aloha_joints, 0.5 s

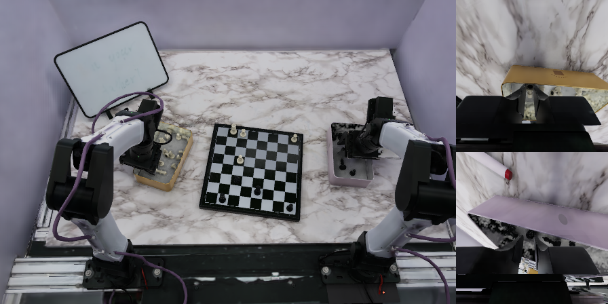R joints -9 97 53 -27 -1 86, 350 -322 24, 32 -4 -95, -94 9 -33, 27. L joints -12 100 60 -49 -14 -87, 291 258 22, 6 25 -97, 97 -23 1, 18. Camera -169 45 953, 48 -1 -88, -2 -100 1
[-0.207, 1.740, 1.051, -0.849, -0.250, -1.522, 0.20, -0.161, 1.686, 0.926, -0.470, -0.024, 1.509, 0.31]

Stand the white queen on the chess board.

[-0.216, 1.541, 1.019, -0.857, -0.245, -1.523, 0.00, -0.157, 1.534, 0.920, -0.540, -0.020, 1.515, 0.30]
